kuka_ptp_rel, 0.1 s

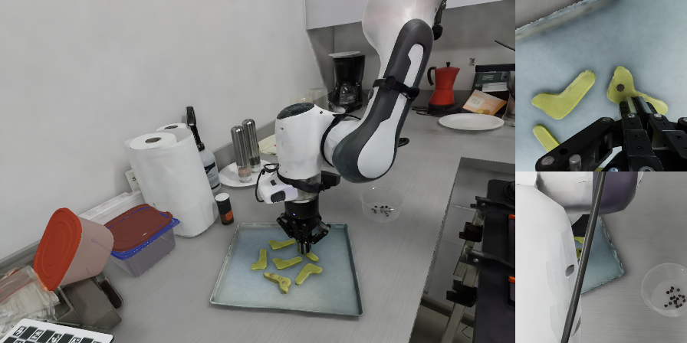R joints -12 41 27 -122 -43 154 -47, 509 188 23, 0 0 -100, -99 -12 0, 7. Camera 251 594 488, 60 -66 -45, -77 -62 -13

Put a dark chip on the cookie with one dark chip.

PTP_REL {A1 -0.08, A2 -0.16, A3 0.09, A4 -0.09, A5 0.08, A6 -0.05, A7 -0.06}
GRIP(21.5)
